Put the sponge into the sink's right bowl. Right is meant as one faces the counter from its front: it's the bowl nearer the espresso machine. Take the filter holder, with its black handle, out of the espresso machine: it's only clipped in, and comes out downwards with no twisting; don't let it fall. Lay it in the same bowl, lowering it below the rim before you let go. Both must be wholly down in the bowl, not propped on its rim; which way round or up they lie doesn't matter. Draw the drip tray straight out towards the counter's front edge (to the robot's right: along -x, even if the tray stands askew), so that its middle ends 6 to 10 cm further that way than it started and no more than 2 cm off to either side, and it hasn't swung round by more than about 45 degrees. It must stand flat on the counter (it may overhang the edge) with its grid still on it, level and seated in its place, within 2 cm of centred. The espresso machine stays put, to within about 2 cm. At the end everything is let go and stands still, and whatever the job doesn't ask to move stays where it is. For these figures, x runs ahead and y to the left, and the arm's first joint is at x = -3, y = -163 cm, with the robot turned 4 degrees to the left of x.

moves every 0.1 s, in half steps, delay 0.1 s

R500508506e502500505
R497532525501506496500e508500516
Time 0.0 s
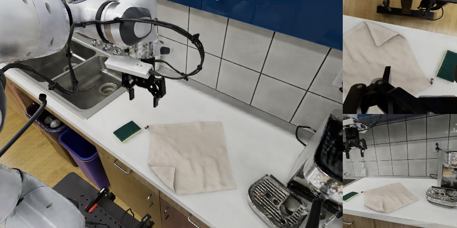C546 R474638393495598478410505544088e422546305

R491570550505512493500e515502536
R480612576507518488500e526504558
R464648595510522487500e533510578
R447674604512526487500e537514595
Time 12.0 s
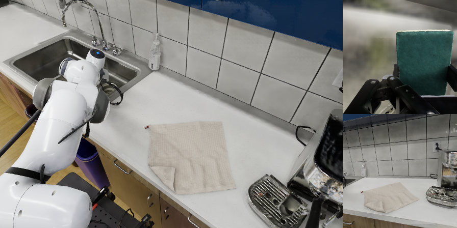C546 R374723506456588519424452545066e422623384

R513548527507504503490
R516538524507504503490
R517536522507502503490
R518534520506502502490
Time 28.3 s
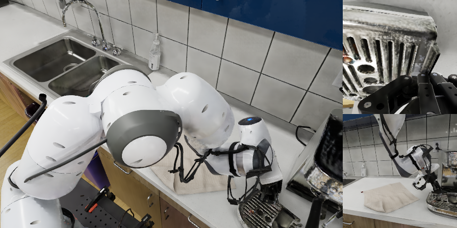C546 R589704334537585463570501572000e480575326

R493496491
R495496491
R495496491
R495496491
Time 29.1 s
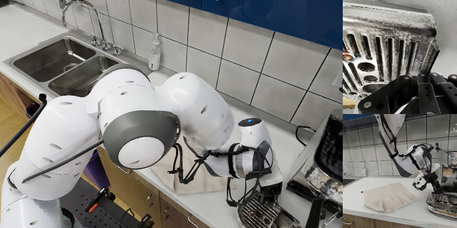C546 R588703332537585463570500571000e479574325

R500500504
hold
hold
hold
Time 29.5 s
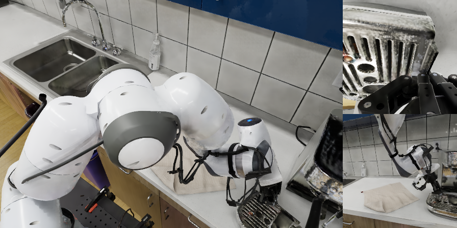C546 R588703333537585463570500571000e479574324

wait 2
R499486508
R493472517
R485446526500496500500
R474424533499492502500
R462416519501476509540
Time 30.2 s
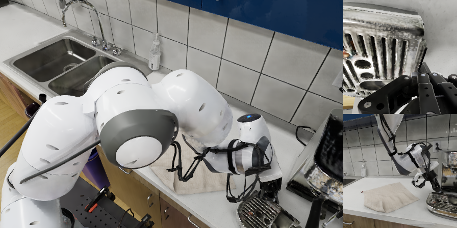C546 R588701335538585464570499572000e478573324

R454414501501462513540
R449424482503454519540
R451434472507450520540
R453442468509448521540
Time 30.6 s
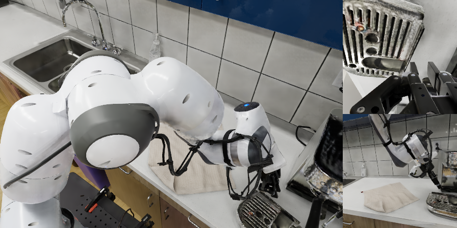C546 R584687337540587471556502583026e470564319

R454446471509446521540
R456446476510444519540
R461446478508444516539
R468446478509442515530
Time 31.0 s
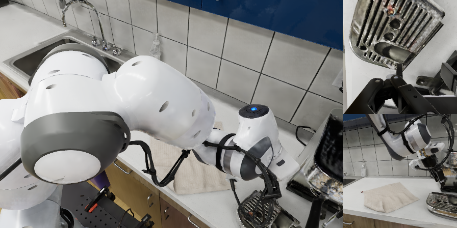C546 R579678332537591484531504595063e462557311

R472446478507442514521
R479446477506442511512
R484446476505442509500
R488448476504444506500
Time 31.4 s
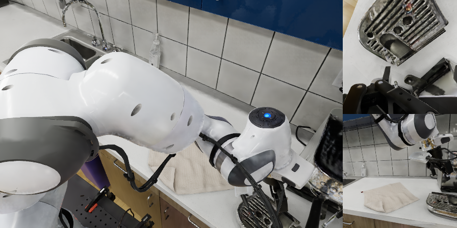C546 R576669328534594497503502600088e455553306

R491450475504444506500
R497450475504442506500
R503450475505442504500
R514450476504442501500
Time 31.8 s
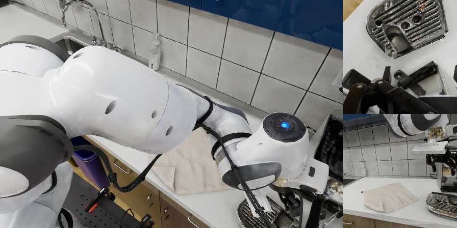C546 R575663324531595505478502597088e450551304

R525450476504442500500
R536456474506442500500
R545462473509442499500
R558472469510444497500
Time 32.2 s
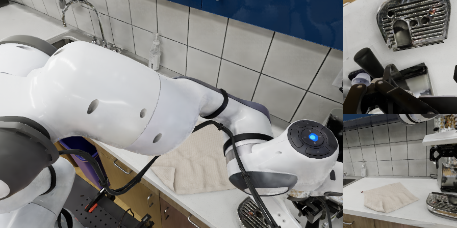C546 R576656318528595513450502587088e448550303

R566484470512448496500
R565496479512458498500
R563506482512466498500
R560508490512472498500
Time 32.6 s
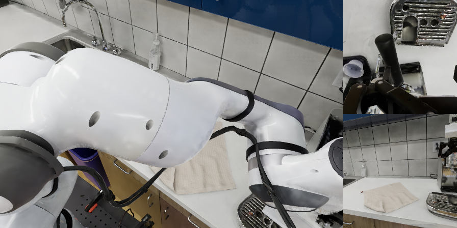C546 R581652312523595521429502570088e452552300

R556508495512478498500
R552506495512482498500
R546504497512486498500
R542504498512486498500
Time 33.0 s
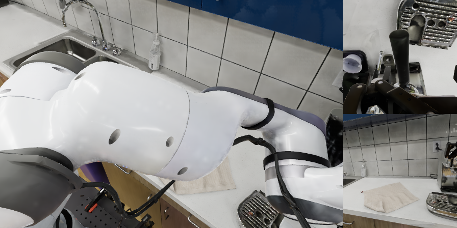C546 R585653309521595524422502562088e457554298

R541504499512488498500
R541506499512488496500
R539506500512490498500
R533504503512492498500
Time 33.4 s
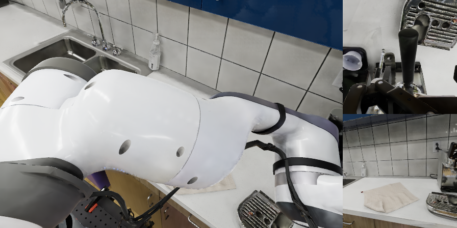C546 R588653307520594526418502558088e460556296

R528504505512494498500
R525502508512496498500
R523502507510498497500
R522500509509498499500
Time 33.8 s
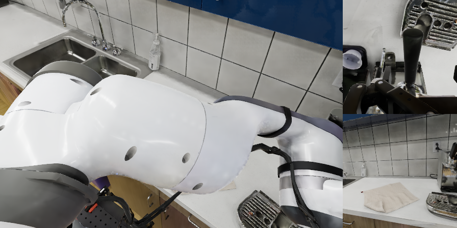C546 R589653307520594527417501556088e461557296

R519502506507498499500
R516502502
R509504499
hold
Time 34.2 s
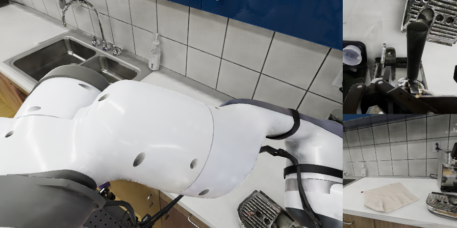C546 R591653308520593530417500555088e463558295

hold
R497498501
R496496500
R496498500
R496498500
R496498500
R496498500
R496498500
R496498500
R500512504499500502487
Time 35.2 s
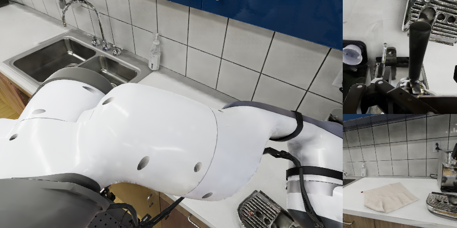C546 R592654308520593531417500555088e464558295

R504524510499500502487
R509538515500502500489
R515546517
R518550514
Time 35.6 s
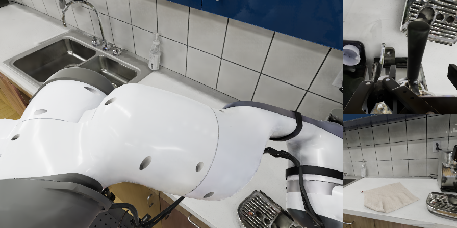C546 R592655309520593531416499555075e464558295

R520542510
R520538508
R519532507
R519530507
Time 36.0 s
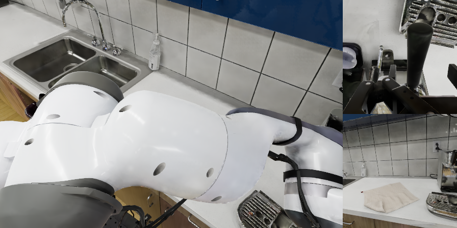C546 R592660310519593532416498554075e467560294

R519526506
R519526506
R519528507
R517524505497502497460
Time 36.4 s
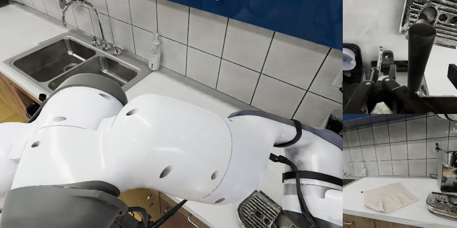C546 R593663311519593532416498554075e468561294

R517520505497502497460
R516516502497502497460
R515512500497502497460
R515512500497502497460
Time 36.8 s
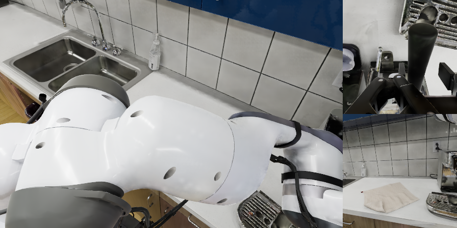C546 R593664312519593532416498554048e469561294

R515512500497504497460
R510512502498502499467
R504512506499500502475
R504510506499500502475
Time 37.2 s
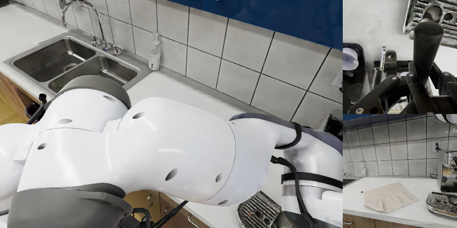C546 R595664311521593531417500555026e469562294

R504510506499500502475
R504508506
R504506506
R504504506
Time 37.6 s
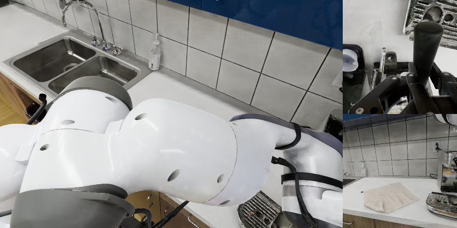C546 R595665311520593531417500555026e470562294

R502502505
R502498505
R502492505
R502488505
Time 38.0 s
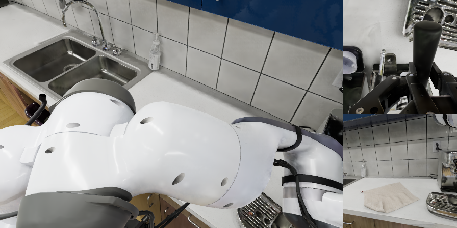C546 R595667311519593531417499555026e471563294

R502488505
R502488505
R502488505
R502488505
R502488505
R500488504
R502488505
R502488505
R502488505
R500488504
R500506504
R500524504
R493546508
R485566511
R457558521
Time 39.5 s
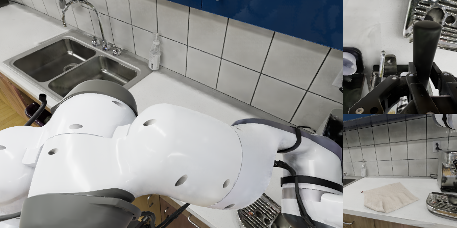C546 R595669312520593531417499556026e471563294

R428540529
R407516523
R394496516
R386484510
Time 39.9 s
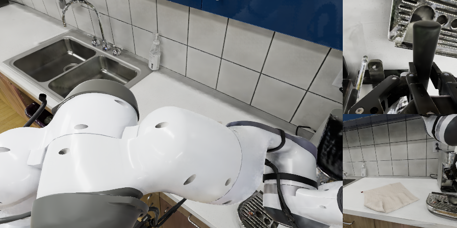C546 R589678320518593532416498555026e471563295

R381482510
R382484515
R384488520
R389490524
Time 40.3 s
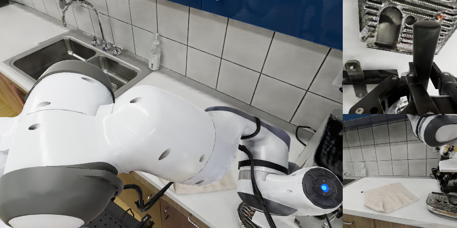C546 R577677328518593533416497555026e464558299

R396492529495502496490
R403492532495502496490
R409494534497504497490
R414494537497506497490
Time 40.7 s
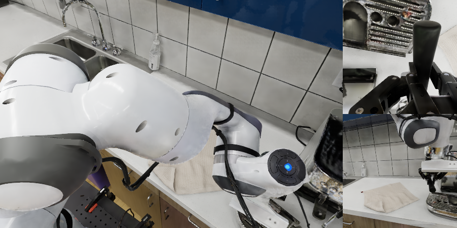C546 R565677339518593532415498553026e456554303

R418494538497506497490
R420494539497506497490
R422494538497506497490
R422494538497506497490
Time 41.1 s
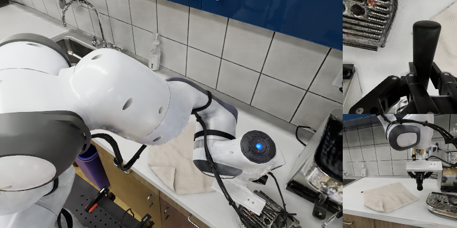C546 R556678351518593533415498553026e451552307

R426494535496506499490
R426494535496504499490
R426494533
R429496532497504497490
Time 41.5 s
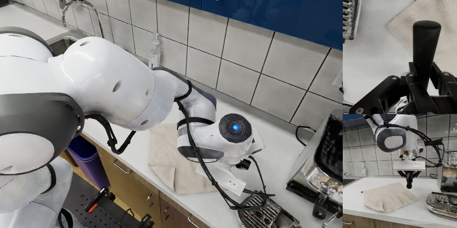C546 R547678362518593533415498552026e447550310

R429496532
R429498532497502497490
R430498530
R432496529494502498490
